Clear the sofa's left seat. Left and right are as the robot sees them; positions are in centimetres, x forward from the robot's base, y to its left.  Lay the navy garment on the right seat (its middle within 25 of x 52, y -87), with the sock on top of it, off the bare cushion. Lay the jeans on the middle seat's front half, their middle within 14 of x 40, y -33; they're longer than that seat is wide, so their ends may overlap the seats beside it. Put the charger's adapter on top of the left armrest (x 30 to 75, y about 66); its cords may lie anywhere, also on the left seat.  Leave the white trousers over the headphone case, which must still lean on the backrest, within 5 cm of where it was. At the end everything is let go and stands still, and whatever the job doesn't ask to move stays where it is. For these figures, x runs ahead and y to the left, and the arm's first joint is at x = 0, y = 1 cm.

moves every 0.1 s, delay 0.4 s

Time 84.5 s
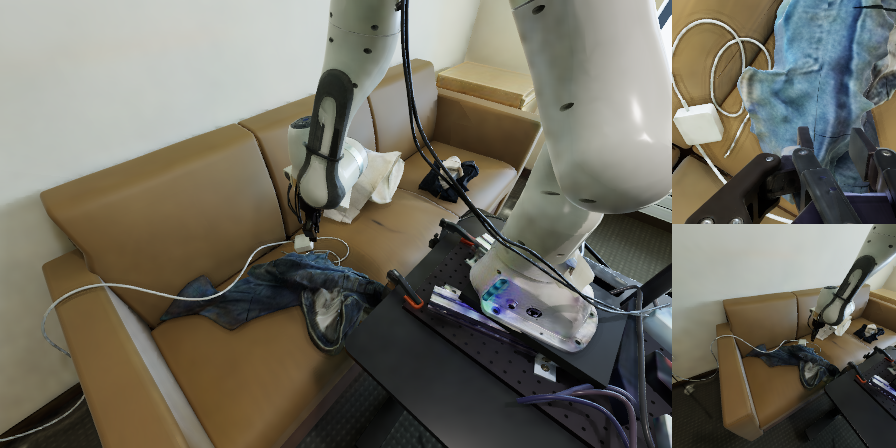C544 R483653396500600500485500401034e531491367

R498504501
R498504501
R498504501
R498503502
R498503502
R498502501
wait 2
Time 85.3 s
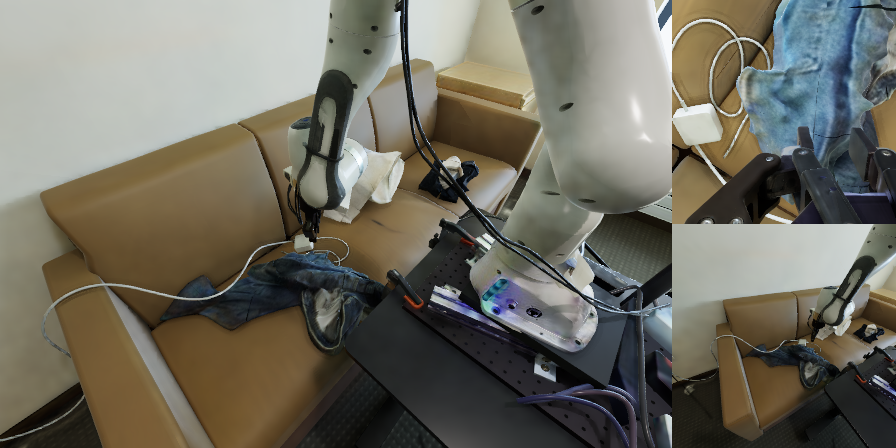C544 R483654396500600500485500401034e531491367

hold
hold
R502509498
R503519496
